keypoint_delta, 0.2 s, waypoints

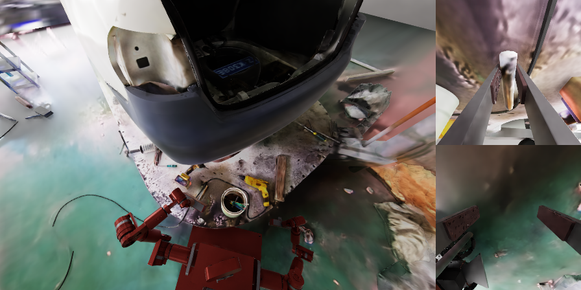R 486 1400 95, -2 100 3, 98 2 -20, 94. L -139 1071 224, 12 96 25, -87 -1 49, 20. Base. Head 28 24. Camera 1093, 0 84 55, 100 1 0

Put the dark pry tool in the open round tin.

R500500500500500500500500500 L498491500521500490487499509 B500500500 E500500
